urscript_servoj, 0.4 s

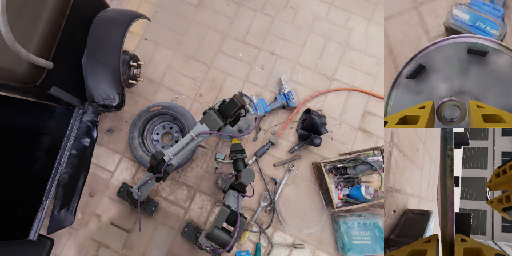R joints -1 106 37 60 -40 -97, 438 -78 144, 77 63 -12, 9 9 99, 7. L joints -20 132 136 -59 -3 -4, 545 -12 204, 56 -15 -82, -26 -97 0, 21. Camera 197 -24 1295, 17 12 -98, 50 -86 -1
servoj([-0.0167, 1.8513, 0.6488, 1.0434, -0.6957, -1.6880]) # right
rq_move(236) # right
servoj([-0.3489, 2.3120, 2.3777, -1.0220, -0.0527, -0.0636]) # left
rq_move(198) # left

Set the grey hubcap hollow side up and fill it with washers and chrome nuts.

servoj([-0.0167, 1.8513, 0.6488, 1.0402, -0.6957, -1.6880]) # right
rq_move(255) # right
servoj([-0.3385, 2.4883, 2.5691, -1.1779, -0.0243, -0.0527]) # left
rq_move(255) # left
